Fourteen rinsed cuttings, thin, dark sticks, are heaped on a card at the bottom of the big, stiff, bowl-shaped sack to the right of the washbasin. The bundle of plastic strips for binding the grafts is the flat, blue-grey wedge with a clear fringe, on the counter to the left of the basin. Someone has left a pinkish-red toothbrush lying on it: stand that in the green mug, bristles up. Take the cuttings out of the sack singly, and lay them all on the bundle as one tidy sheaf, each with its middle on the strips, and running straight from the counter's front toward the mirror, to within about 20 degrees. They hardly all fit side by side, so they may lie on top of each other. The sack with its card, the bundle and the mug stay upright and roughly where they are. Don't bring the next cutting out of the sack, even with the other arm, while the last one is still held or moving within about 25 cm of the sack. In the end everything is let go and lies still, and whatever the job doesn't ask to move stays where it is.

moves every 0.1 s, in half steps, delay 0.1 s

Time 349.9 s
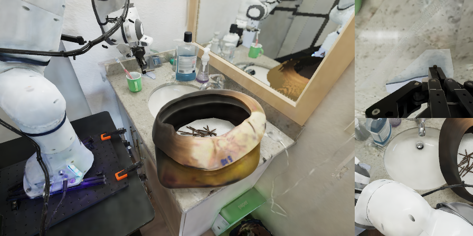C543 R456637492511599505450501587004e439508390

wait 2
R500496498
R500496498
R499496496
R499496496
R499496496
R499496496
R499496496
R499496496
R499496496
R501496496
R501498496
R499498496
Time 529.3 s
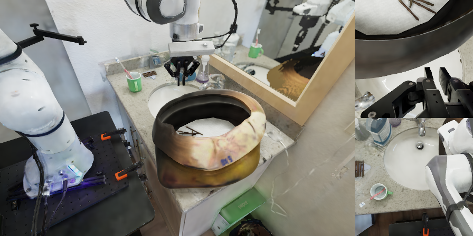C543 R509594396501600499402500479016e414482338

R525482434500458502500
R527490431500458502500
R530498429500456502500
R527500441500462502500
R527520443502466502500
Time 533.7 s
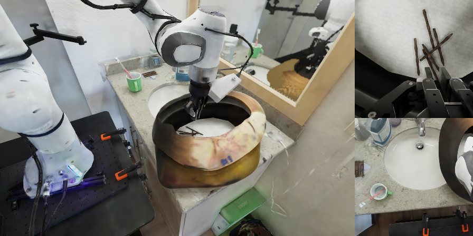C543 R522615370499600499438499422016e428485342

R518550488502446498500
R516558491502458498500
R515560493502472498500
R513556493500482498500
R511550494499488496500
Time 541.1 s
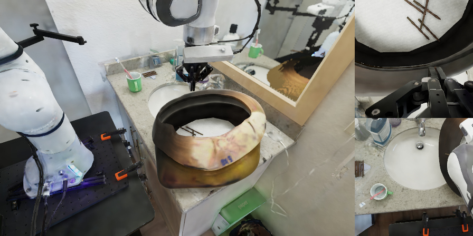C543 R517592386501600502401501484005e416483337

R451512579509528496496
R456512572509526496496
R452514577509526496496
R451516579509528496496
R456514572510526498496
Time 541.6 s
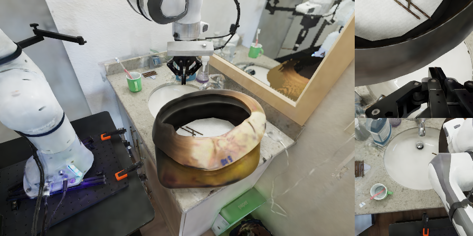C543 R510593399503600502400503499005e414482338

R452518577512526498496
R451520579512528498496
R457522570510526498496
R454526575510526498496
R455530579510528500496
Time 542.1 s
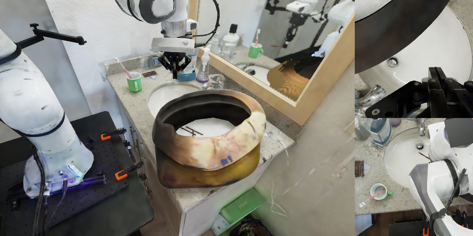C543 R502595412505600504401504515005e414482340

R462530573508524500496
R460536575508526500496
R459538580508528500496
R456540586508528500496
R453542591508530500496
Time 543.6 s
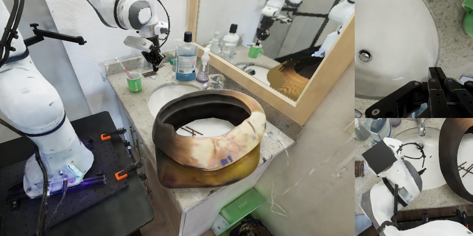C543 R478609450510599507419504558005e421485356

R472532575506520501496
R469534578504522501496
R470536582504524501496
R463538591506526499496
R469534576504520501496
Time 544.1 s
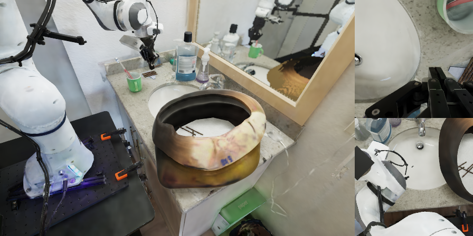C543 R472613463512599508429503570005e424488364

R467536578504522501496
R466538582504524501496
R461540590506526501496
R468536574504520501496
R472544571502520502496
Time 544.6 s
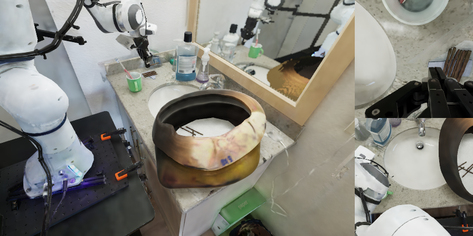C543 R464617476514599508440502580005e427492373

R477548568502520502496
R478552564502520502496
R484558550500514502496
R491558537500508502496
R499554527
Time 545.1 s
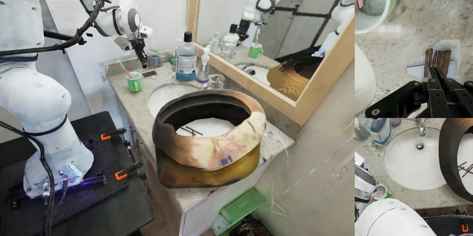C543 R459624485514599508449501586005e428497381

R502546520
R502540518
R500534518
R497532517
R497532517
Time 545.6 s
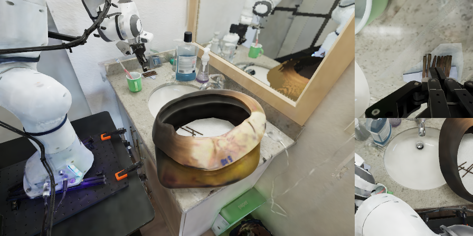C543 R459630487514599507450501586005e430500386

R497532517
R499528515
R499522515
R498516513
R498514513
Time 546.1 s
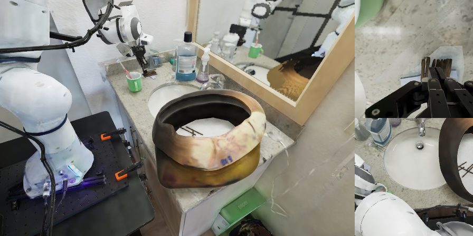C543 R458633487514599507450501586005e430502388

R498512511
R500512510
R500512508
R501510506
R501506504
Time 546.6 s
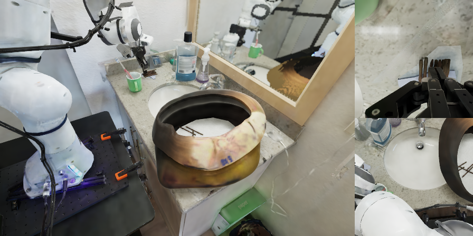C543 R458634488514599508450500586005e430503388

hold
hold
hold
hold
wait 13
R500498498500502500514
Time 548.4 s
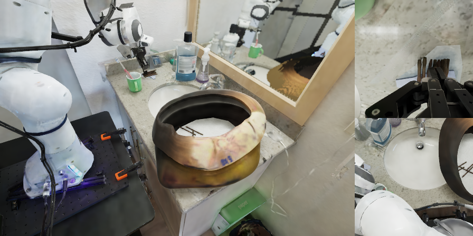C543 R458635489514599508450500586005e431503389

R499498496500502500512
R499498496500502498510
hold
hold
hold
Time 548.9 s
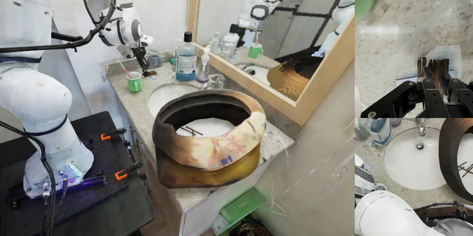C543 R458635489514599508450500587016e431503389

R499498496
R499498496
R499500496
hold
hold
hold
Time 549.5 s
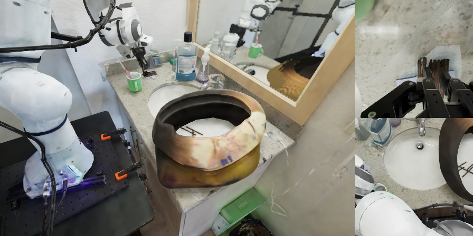C543 R458635489515599508451500587016e430503388

R501466496
R503430493
R513406475498494502500
R518394458499490504500
R523416434497484507500
R528440419498480509500
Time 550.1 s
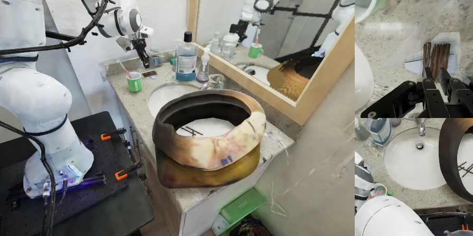C543 R462622486517598508450502586016e428498382

R526464417498480509500
R526474415498478509500
R524476418498476509500
R526474419500474508500
R517478441502480508500
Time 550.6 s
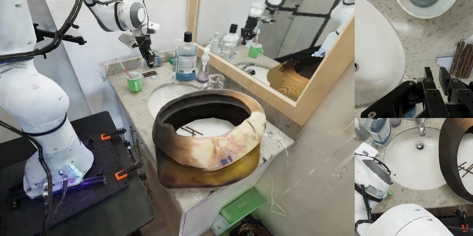C543 R470615471515599506441504580016e426491370

R519476443502480508500
R521476441502478508500
R527474431502476508500
R522478447501480506500
R525474442501480506500
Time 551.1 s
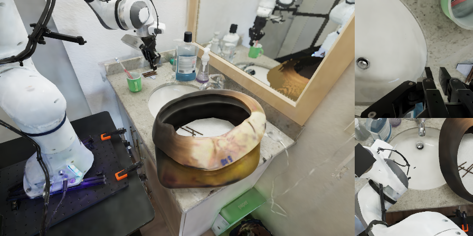C543 R476611458512599506432504574016e423487361

R526472438501478506500
R532470428501476506500
R527474443501482506500
R527472441501482506500
R528472439501480506500
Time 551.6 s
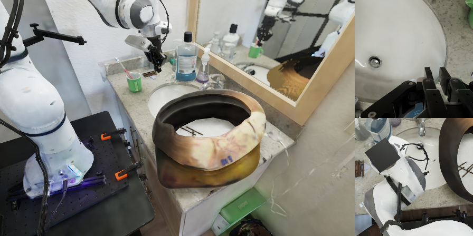C543 R482607445511599505425504566016e420484354

R533470432501476506500
R528474447501480506500
R530474445501480506500
R531472443501478506500
R535470434503476505500
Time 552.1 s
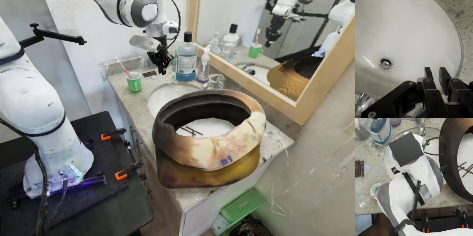C543 R488603433509600504419505558016e417483347

R527474452503482505500
R528474449503480505500
R530474447503478505500
R529476451503480505500
R535474444503478504500
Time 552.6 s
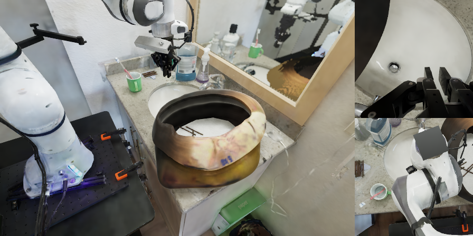C543 R495599420507600503413504550016e414482342

R539472439503476504500
R534476446503478504500
R537476441503476504500
R540476437503474504500
R538478445503476504500
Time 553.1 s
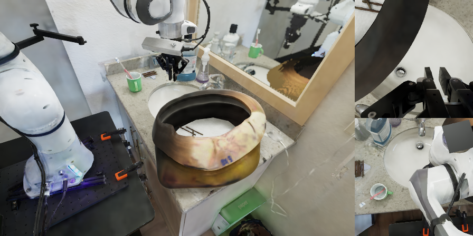C543 R501596408504600502408503540016e412482338

R543480440503476504500
R546480436500472502500
R544480444500474502500
R549480439498472500500
R556480434498470500500
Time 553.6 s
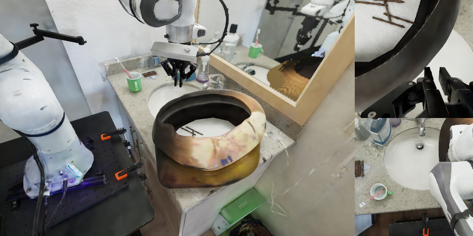C543 R506594395502600502404501528016e411482335

R554482442498472500500
R557492437498472500500
R560502435496470501500
R556504444496474501500
R559524447496478501500
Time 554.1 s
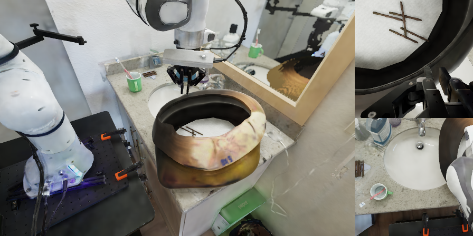C543 R512594382500600502401500514016e412483333

R558536454496480501500
R557544460498482498500
R554536475497486496500
R551534481499488496500
R547532488499490496500
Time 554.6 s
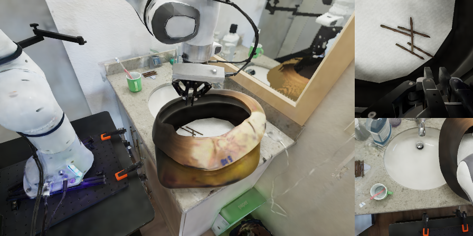C543 R516600373498600500400498507016e416483335

R545530489499492496500
R543528489501492496500
R541526492501494496500
R538524494501494496500
R536522495503494495500
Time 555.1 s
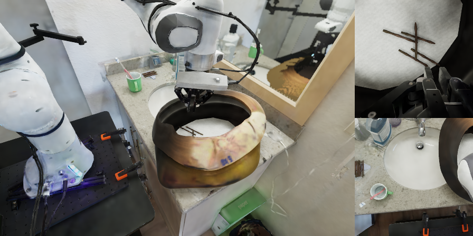C543 R518605371498600499400498506016e420483337

R536520497503494495500
R534520495503494495500
R532516498503494495500
R531512500503494495500
R529508502503494495500
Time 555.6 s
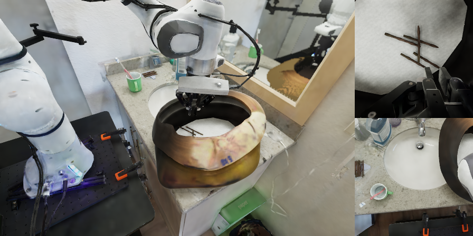C543 R519608369498600498400498505016e422483338

R527506505503494495500
R527504505503494495500
R527504503503496495500
R523504503
R517502505
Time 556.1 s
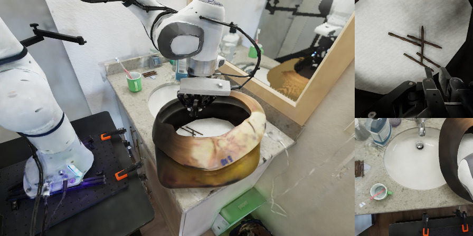C543 R520609369500600499400500503016e422483338

R512500508
R508498509
R506496507
R503498504
hold
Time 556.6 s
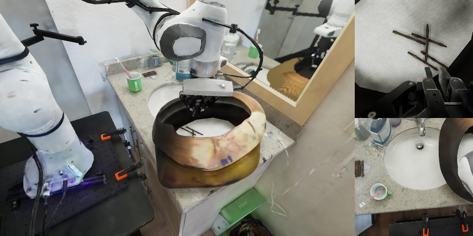C543 R523609370500600500400500503016e424484340

hold
R495500497
R496498499
R496498499
R496498499
R496498499
R496498499
R496498499
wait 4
R498522482
R498544462
R497564447
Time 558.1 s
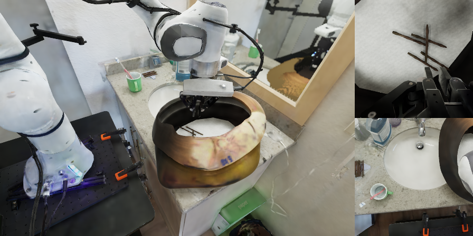C543 R522610369499600499400499503016e425484340

R500582439
R500590439
R502584449
R503580467
R506572480
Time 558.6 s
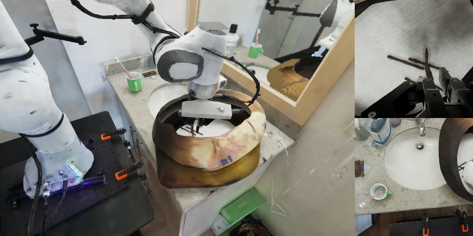C543 R521622359498600499400498503016e430485341

R508564490
R507556493
R507546493
R505538495
R505532497
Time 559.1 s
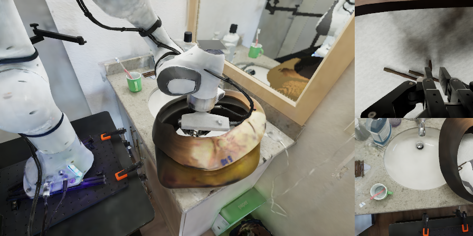C543 R521631357498600500400498503016e436487345

R504530497
R504528499
R502526500
R502524500
R502522498
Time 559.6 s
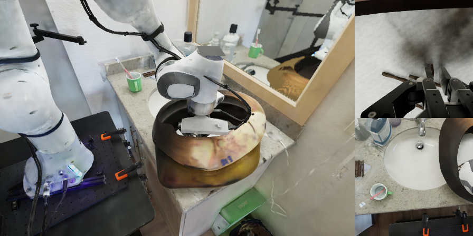C543 R521634357498600499400498503016e439488347

R502522498
R502518498
R502516498
R504514497
R504512497
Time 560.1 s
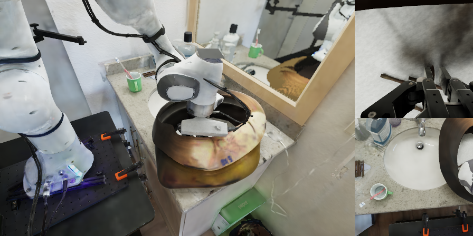C543 R521636357498600499400498503016e440489348

R504512497
R504510497
R500510498
R500508498
hold
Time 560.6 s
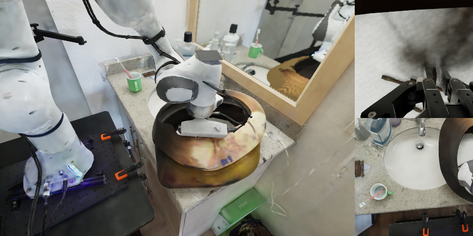C543 R522637357499600499400500503016e441489348

hold
hold
hold
hold
R500498500500498500485
R500498500500498500485
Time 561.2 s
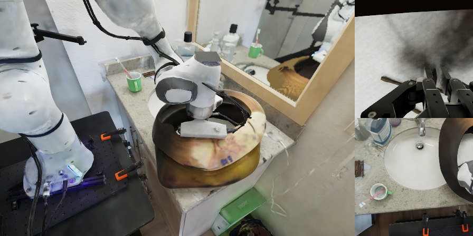C543 R522638357500600499400500503015e441489348

R500498500500500500488
R500498500500500500495
R500498500
R498498500
R500498500
R498498500
R498498500
R498498500
R498476500
R500456500
R498428502
R496404501
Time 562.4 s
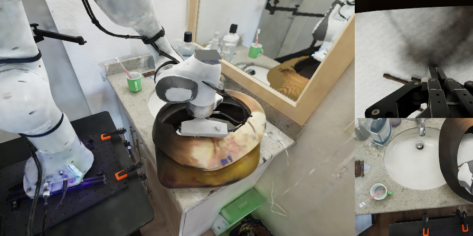C543 R522636357501600500400501502005e439489347

R498390509
R499382516
R501382526
R501386535
R499420527
